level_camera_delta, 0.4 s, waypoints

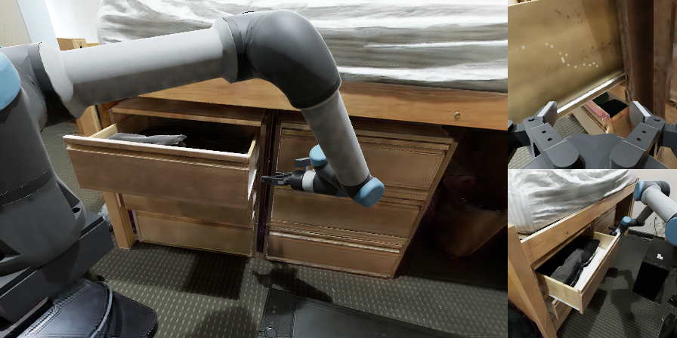R 84 494 821, -77 27 57, 63 24 74, 85. Camera -128, 2 49 87, 100 -4 0

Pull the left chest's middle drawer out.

R469589528524486485500
